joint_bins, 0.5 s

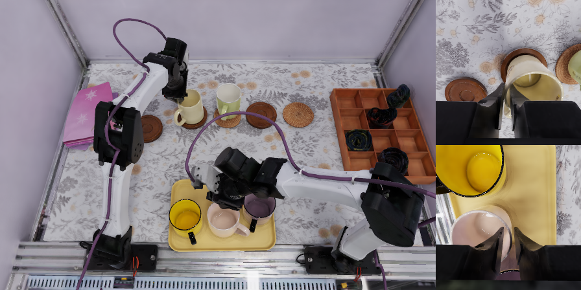R joints 61 89 55 -23 -14 -18, 141 25 82, 5 58 -81, 100 -10 -1, 19. L joints -15 130 116 -49 -4 -10, 503 175 92, 45 -4 -89, -9 -100 0, 8. Camera -187 14 954, 51 3 -86, 2 -100 -2

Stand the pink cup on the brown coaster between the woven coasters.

128 127 130 125 128 128 0 128 127 129 127 128 128 86
